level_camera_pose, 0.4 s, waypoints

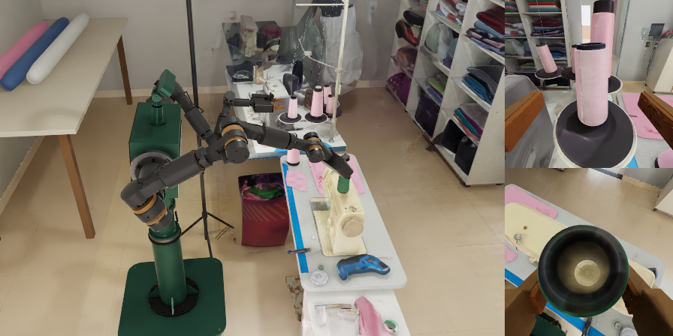R 349 991 1413, 55 76 35, 54 -1 -84, 39. L 149 1063 2150, 98 10 14, 14 0 -99, 72. Camera 1310, 0 56 83, 100 0 0
R587748603555576535554499416039 L537766787598510514514500401072

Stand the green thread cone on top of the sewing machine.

R587749603555576534554500416026
